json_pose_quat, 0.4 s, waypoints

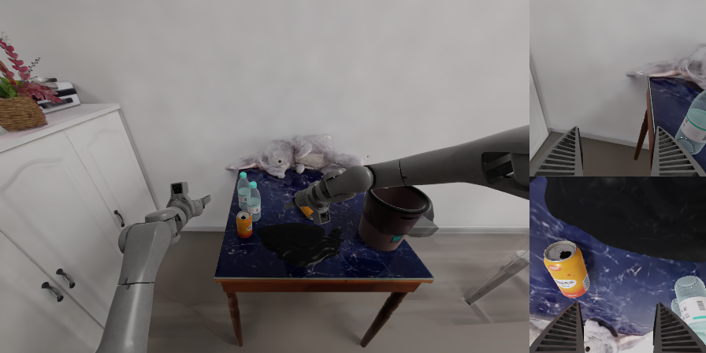R 699 -110 138, 65 19 -74, -35 94 -6, 92. L 685 314 171, 88 9 -46, 14 -99 9, 92. Base. Camera 48 28 696, 84 0 -54, 0 -100 0
{"right": {"position": [0.699, -0.110, 0.138], "rotation": [0.360, -0.174, 0.916, 0.036], "gripper": 0.092}, "left": {"position": [0.685, 0.314, 0.171], "rotation": [0.001, -0.851, -0.085, -0.518], "gripper": 0.092}, "base": [0.000, 0.000, 0.000]}

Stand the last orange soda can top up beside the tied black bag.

{"right": {"position": [0.716, -0.213, 0.102], "rotation": [0.377, -0.177, 0.909, 0.026], "gripper": 0.093}, "left": {"rotation": [0.001, -0.852, -0.085, -0.517], "gripper": 0.093}, "base": [0.000, 0.000, -0.001]}
